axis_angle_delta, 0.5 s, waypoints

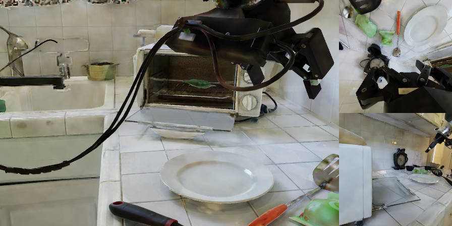R 564 -252 209, 58 12 -81, -20 98 0, 88. Camera 172 -631 330, 45 85 -29, 88 -47 0

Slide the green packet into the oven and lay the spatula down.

position: 0.0 -0.2 -0.1; rotation: -0.02 0.97 0.23 0.7; gripper: 8.7
